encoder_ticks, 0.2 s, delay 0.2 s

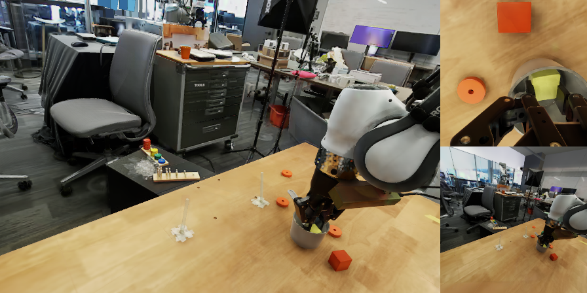R joints 5 39 1 -118 -2 158 32, 572 66 43, 0 0 -100, 41 91 0, 29. Camera 383 568 464, 66 -60 -45, -62 -78 13
2107,2494,2060,702,2021,3843,2417,29

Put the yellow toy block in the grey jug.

2110,2505,2056,709,2018,3847,2420,0
